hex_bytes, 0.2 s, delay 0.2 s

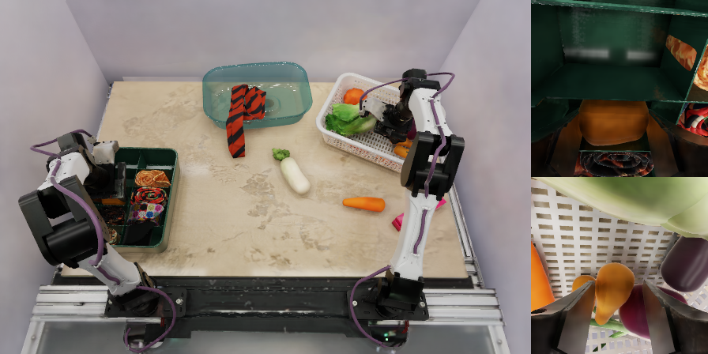R 412 923 664, -10 97 22, 30 -18 94, 51. L -428 922 438, 2 96 28, 100 -4 5, 61. Camera 977, 0 88 48, 100 0 0

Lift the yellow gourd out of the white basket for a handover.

8058027ED7F88097FA6718018047FD80080080069F
